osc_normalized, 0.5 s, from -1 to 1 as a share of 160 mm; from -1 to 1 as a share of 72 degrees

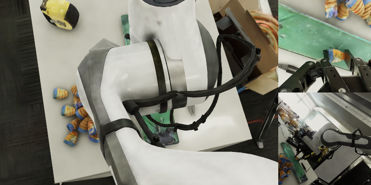R 675 102 46, -1 0 -100, 87 49 0, 34. Camera 462 148 700, 26 -2 -97, -8 -100 0

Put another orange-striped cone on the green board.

[0.003, 0.001, -0.003, 0.000, 0.000, 0.000, 0.91]
